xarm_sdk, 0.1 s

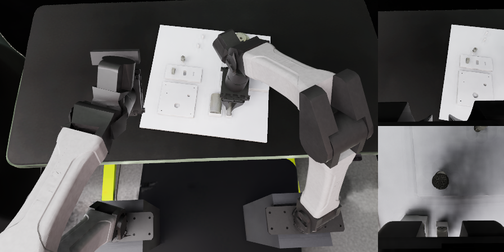R 326 -79 29, 12 -1 -99, -16 -99 -1, 11. L 295 188 160, 70 1 -71, -1 -100 -2, 25. Camera -8 54 786, 35 -1 -94, -4 -100 0
right.set_servo_cartesian([325.9, -79.1, 28.8, -179.4, -6.9, -9.5])
right.set_gripper_position(130)
left.set_servo_cartesian([295.1, 188.1, 160.4, -178.7, -44.6, -1.4])
left.set_gripper_position(288)

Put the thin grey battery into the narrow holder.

right.set_servo_cartesian([324.0, -81.3, 27.8, -179.8, -8.7, -10.0])
right.set_gripper_position(0)
left.set_servo_cartesian([295.2, 188.2, 160.5, -178.7, -44.6, -1.4])
left.set_gripper_position(290)
